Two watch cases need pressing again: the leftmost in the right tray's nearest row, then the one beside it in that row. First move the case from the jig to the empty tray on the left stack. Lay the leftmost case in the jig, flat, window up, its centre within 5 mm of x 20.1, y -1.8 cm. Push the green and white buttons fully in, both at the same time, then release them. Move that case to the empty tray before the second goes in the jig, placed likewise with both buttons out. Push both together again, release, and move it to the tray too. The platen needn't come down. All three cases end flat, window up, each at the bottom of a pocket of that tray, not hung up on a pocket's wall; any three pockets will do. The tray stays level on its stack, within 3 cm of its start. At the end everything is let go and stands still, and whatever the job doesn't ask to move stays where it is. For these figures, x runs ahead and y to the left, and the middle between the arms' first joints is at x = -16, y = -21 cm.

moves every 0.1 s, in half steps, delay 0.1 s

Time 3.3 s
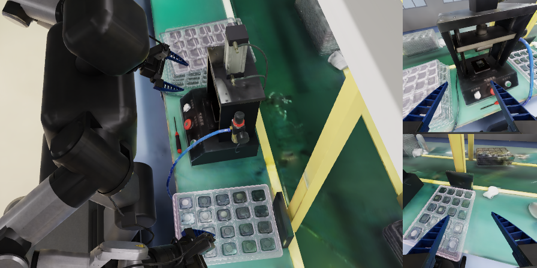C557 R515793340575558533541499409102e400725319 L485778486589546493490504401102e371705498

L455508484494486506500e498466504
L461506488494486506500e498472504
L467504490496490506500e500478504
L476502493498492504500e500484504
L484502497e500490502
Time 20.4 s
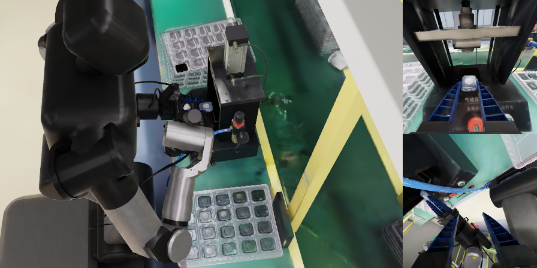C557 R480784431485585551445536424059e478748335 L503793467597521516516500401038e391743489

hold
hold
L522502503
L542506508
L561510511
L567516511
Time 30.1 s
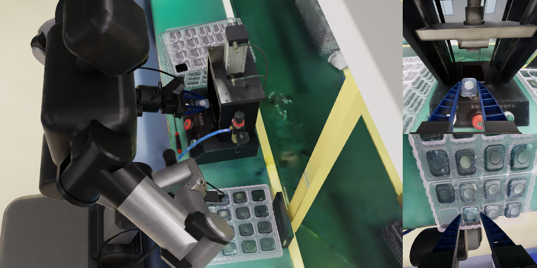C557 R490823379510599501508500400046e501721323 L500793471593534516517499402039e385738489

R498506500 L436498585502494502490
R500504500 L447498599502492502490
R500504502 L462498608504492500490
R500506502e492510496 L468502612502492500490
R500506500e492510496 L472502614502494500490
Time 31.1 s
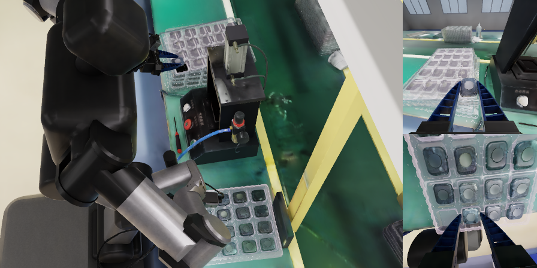C557 R490825379510599501508500400046e500723323 L478795523590534528530498405039e384713510

R500506500 L487512567
R500506500 L490510547
L495506520
L500502506
L504500498
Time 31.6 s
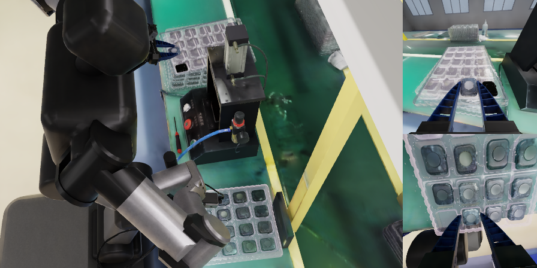C557 R490826379510599501508500400046e499723323 L475797537589534529531500405039e388712514

hold
hold
hold
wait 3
R500500500500498500460 L506510500
R500500500500498500460 L512518499
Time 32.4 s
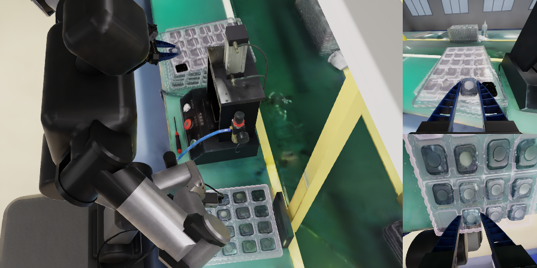C557 R490827379510599501509500400042e499723323 L475798537590534528530500405039e388713514

R502498500500500500462 L512518499
R502498500500500500462 L508516500
R502490500500500500462 L504512500
R502484500 L502510500
R502470500 L502508500
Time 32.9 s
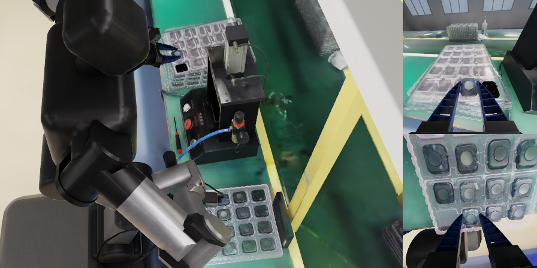C557 R489826379510599501509500400038e500722323 L477802537590534528530500405039e389717514

R502460498 L502508498
R502454500 L502508498
R504452500 L500510500
R504470502 L500506500
R504490500
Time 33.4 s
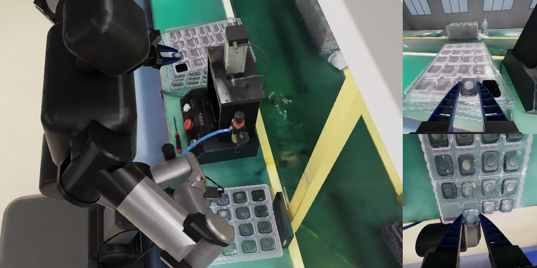C557 R489816379510599501509500400038e502718321 L477804537590534528530500405039e390719513

hold
hold
R500488500 L500500500500498500519
R500476502502502500490 L500500500500498500519
R503462516508504502490 L500500500500500500515
R503454524510506503490
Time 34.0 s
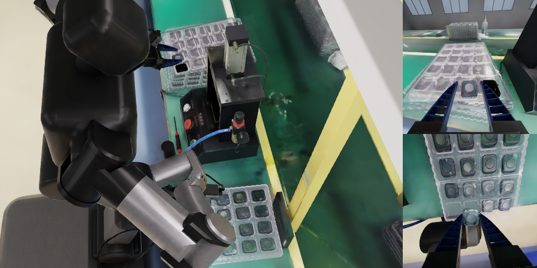C557 R489812380510600502508502400038e502716321 L478804536589534529530500405055e389718513

R504446540516508505490 L496482498
R504442548522510507490 L494462492
R507442552524512507490 L496448470502504508500
R507444554522512509490 L499442450505510514500
R505446556524512509490 L507452434503512518500
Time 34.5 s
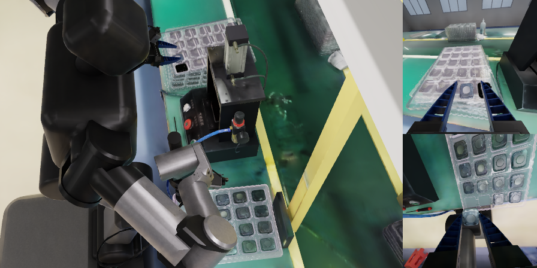C557 R489799391503598519499519402038e502709317 L477796532589537527528503404056e387711514

R509448558524512507490e491490482 L510468425505512520500
R503452556524512509490 L514476423505514518500
R501456560526512509490 L514484425505514518500
R501462562524514507490 L514488421507514516500
R499468566522514507490 L514488413509516514500
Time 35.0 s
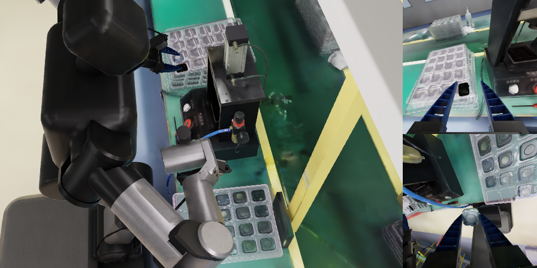C557 R490786407499592540485540409038e501707314 L480789513584551519514514402056e385701515

R494476574522514505490 L507490406515522509500
R496484574522514505490 L505490400516526503500
R492494575520512505490 L499492396520526499500
R494502574518514501490 L499490396522528495500
R488510573516512501490e482576541 L492492394522530491500
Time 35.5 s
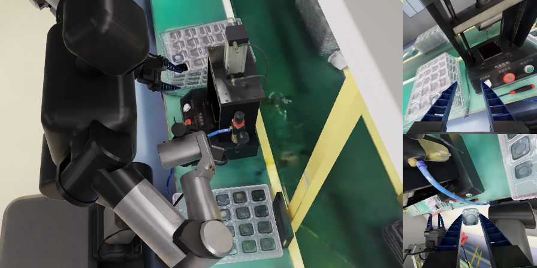C557 R490782425503582557473556422038e501716319 L481786488585552510491532405056e384706513

R486516571514512501490 L491494396525532489500
R489520567510514499490 L485498399525532489500
R487524563510510499490 L485496401525534487500
R487522551508508500490 L485498413523530489500
R490522539504508500490 L486498425521526489500
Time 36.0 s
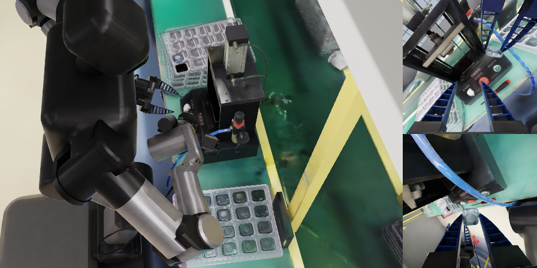C557 R489786444513574566466565433038e495734331 L478784460591541493468557424056e379716504

R492518530502506500490 L489498440517522489500
R491516526502504500490 L491500450514518491500
R495510514 L497500472508510496500
R496504504 L500500492
hold
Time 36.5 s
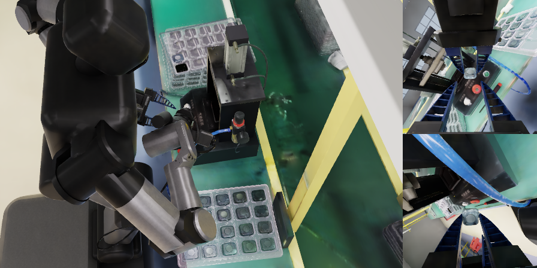C557 R488789449515573566464567435038e492739336 L476784451592537486463566435056e379720501

hold
L516506495
L534514490498500500500
L542516494
L540514496
L532510496
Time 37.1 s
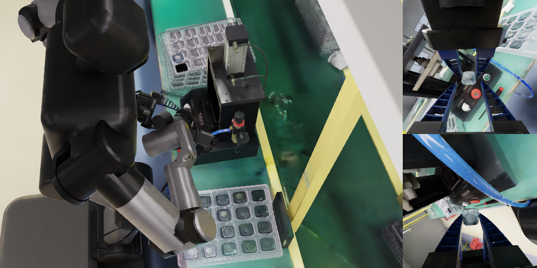C557 R488789449515573566464567435038e492739336 L482787449592537485463566434056e379724498

L524508497
L512504499
L504500502
hold
hold
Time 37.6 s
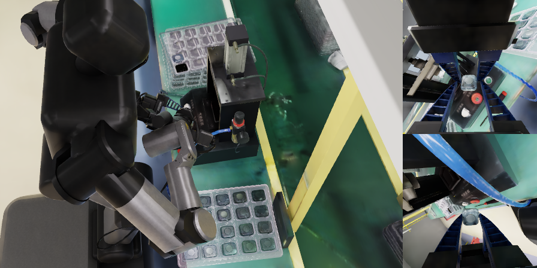C557 R488789449515573566464567435038e492739336 L486788448592537485463566434056e380728496

L500500500500500500460
L500500500500500500460
L500500500500500500460
L500500500500500500463
L500500500500500500463
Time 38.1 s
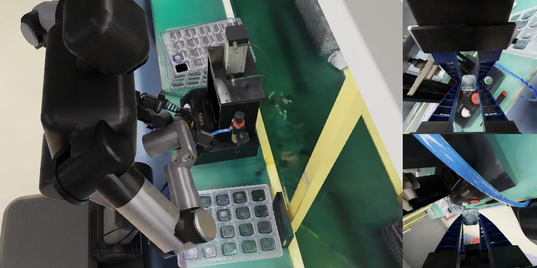C557 R488789449515573566464567435038e492739336 L486788448592537485463566434039e380728496

L500500500500500500463
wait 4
R500500500500500500522
R500500500500500500522
R500500500500500500518
hold
hold
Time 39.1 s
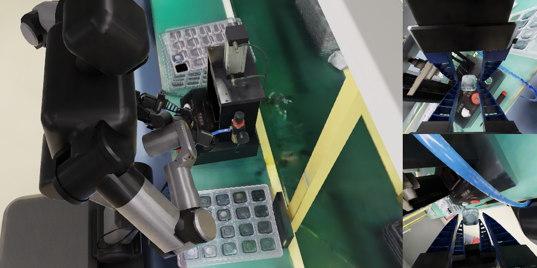C557 R488789449515573566464567435058e492739336 L486788448592537485463566434039e380728496

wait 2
R501492482498500504500
R502482464495500510500
R499480448489500519500
R489480439483500529500
R485484441482500531500 L506500504494496496490
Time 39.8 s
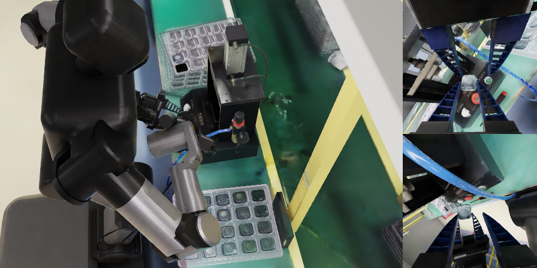C557 R485787441504579562456557431058e496734331 L486788448592537485463566434039e381728496

R487488449483500529500 L510502507488492493490
R490494462487500521500 L519504515477484489490
R499496474489500515500 L525504519467478486490
R499498486494500506500 L531506524463476484490
R510500495e496502496 L536508530459474486490
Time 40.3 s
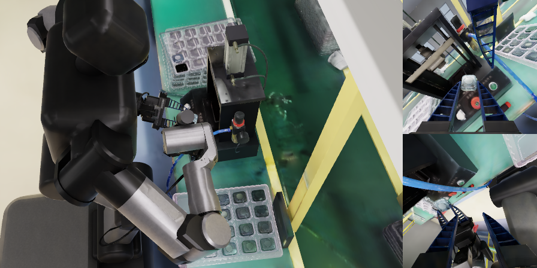C557 R480784431485584551445536425058e500726328 L490789453596526493480552417039e384733496

R502502496 L538508536455470488490
L540510540453468490490
L538512542456470494490
L536510544458472496490
L528508535468480500490
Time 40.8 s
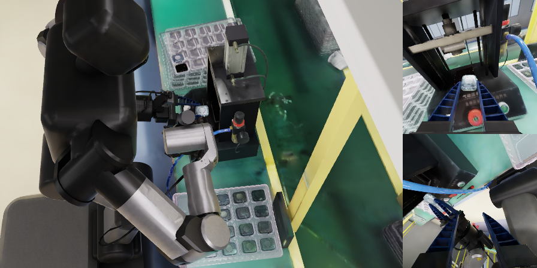C557 R480785430486585551445536425058e500726327 L500792463598519511508514401038e390742491

L519504527478486501490
L511500513488494499490
L504498504
hold
hold
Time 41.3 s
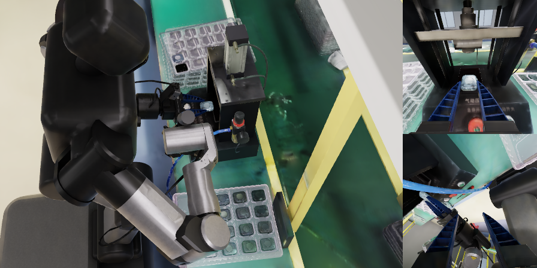C557 R480785430486585551445536425058e500726327 L503793468597520516516500401038e392744490

hold
L522502503
L542506506
L559510511
L565516513
L549514509
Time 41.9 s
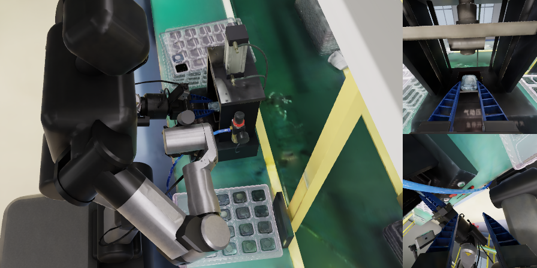C557 R480785430486585551445536425058e500726327 L512795469597521516516500401038e396747489

L528512505
L514514501
L510510501
L506510502
L504510500
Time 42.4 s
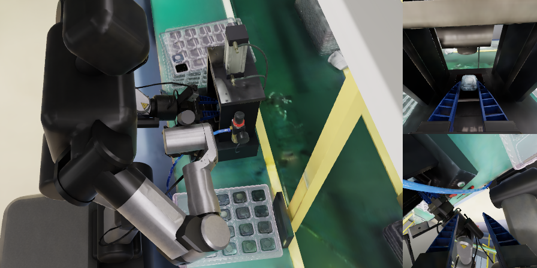C557 R480785430486585551445536425058e500726327 L518798470597520516516500401038e401750488

L502506500
hold
hold
hold
R504506502494502500540 L500500498500500500521
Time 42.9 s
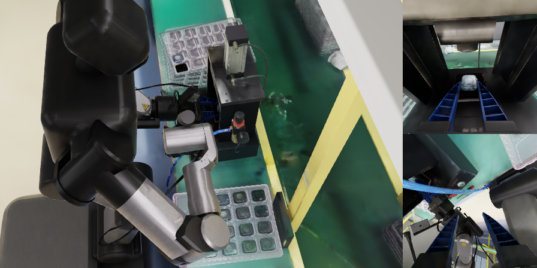C557 R480785430486585551445536425058e500726328 L518799470597520516516500401038e402751488

R506512504490502501540 L500500498500500500521
R509522510482504499529 L488496497498500502517
R508532508476508499511 L476492497
R509538512474510495500 L448490503498498508500
R509546510470512492500 L426486506499498512500
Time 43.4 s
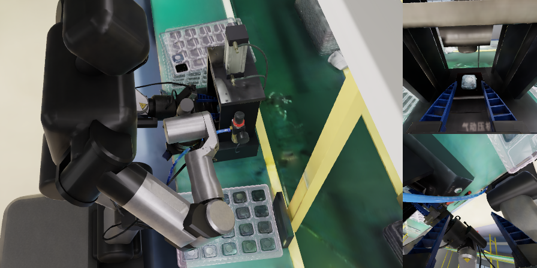C557 R482790431489592538441525423101e503727338 L515798470596522516516500401058e399748489

R501550510469510488500 L409490515495496520500
R496552508471510485500 L399494523495494526500
R492550504473512485500 L402512539494490530500
R490548503475512483500 L409532551492488534500
R490542503479508485500 L427542556492488534500
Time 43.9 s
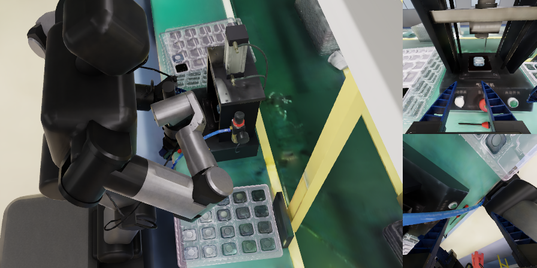C557 R483803432504599514434513426101e503731359 L492798476588542519522499402058e383735493

R490534503483506487500 L441548555494488530500
R494526500487506489500 L462538544495490522500
R492520500491504490500 L474528531497494516500
R498510498496502494500e505486522 L489512515498498506500
R500504498e511484511 L498502506
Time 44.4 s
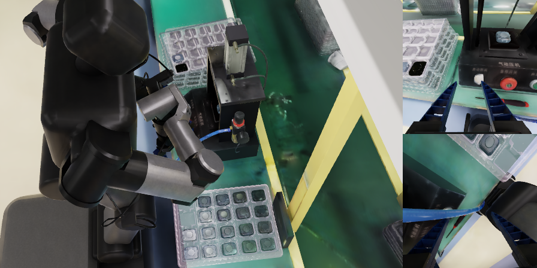C557 R481810433514599501432511428101e498734371 L480808486576561523530499405058e381727498

R508500500
R504502498
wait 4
R506506502 L506508502
R510510501 L514514503
R512512501 L518512501
